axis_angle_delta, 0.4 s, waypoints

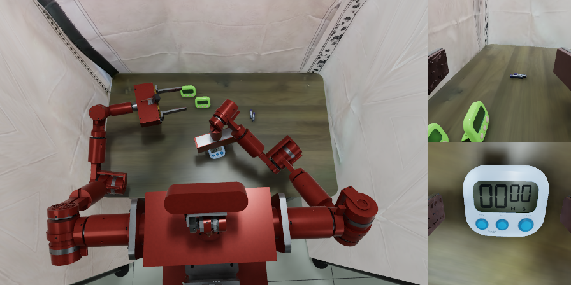R 324 -30 40, 0 1 -100, 27 -96 0, 88. L 489 102 197, 20 -97 -10, -98 -20 0, 82. Camera -16 -18 1202, 30 0 -95, -4 -100 -1

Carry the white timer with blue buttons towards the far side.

right position: 0.0 -0.1 -2.2; rotation: -0.39 0.78 -0.50 0.3; gripper: 8.8
left position: 0.0 0.0 0.0
